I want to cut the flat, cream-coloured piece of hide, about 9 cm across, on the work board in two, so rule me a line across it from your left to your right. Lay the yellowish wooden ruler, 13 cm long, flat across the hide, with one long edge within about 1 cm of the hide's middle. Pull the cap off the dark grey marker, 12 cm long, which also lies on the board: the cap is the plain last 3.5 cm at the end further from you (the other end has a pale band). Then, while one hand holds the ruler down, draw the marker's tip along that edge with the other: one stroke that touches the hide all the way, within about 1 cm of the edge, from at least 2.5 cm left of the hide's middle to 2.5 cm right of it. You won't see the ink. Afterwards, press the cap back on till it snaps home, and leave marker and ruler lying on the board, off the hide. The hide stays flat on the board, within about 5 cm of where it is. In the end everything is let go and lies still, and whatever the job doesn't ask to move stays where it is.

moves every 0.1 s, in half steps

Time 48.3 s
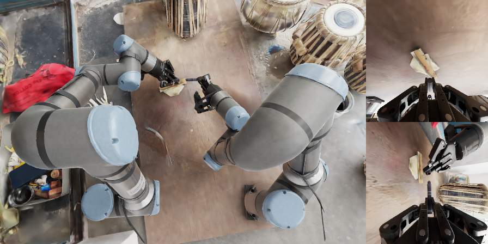C575 R514719357462554575482416552013 L489729358557582494510500600016

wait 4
R489500495506494491490 L498502501495498503490
R479500488511488485490 L495504503489498505490
R472500485515484480490 L493506505485496506490
R466500483519480475490 L490508507481496508490
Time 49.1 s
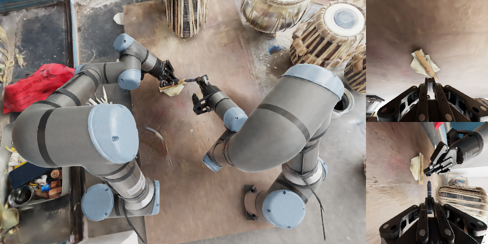C575 R513718356461554575478416549013 L488730358556582492509503600016

R462502480521476471490 L490510507479496508490
R463502482521478471490 L489510505479496508490
R460502482521476468490 L489510505479494508490
R458504483521476468490 L489510505479494508490
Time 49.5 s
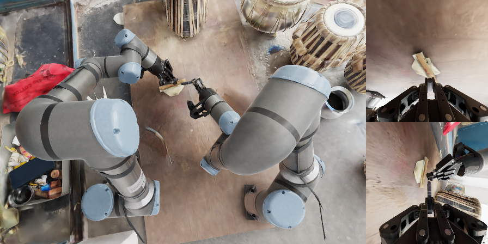C575 R508719353461552576462416538013 L487731359554583485507513599016

R461504483521476471490 L489510505480494509490
R459504487523476469490 L490512507481496508490
R458504488523476469490 L492512506481496508490
R459504490521476471490 L493512505483496507490
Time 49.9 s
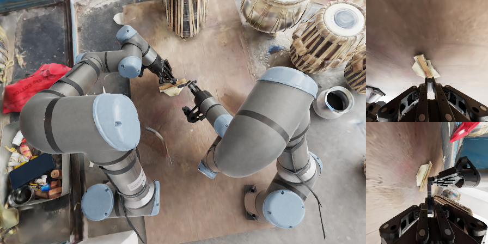C575 R503719352459550576448419526013 L485733359551583480504521598016

R457506491523476469490 L495510503487498506490
R455506492521476468490 L495510503491498504490
R457508494523478469490 L497508502492498503490
R456508497523478469490 L498508504
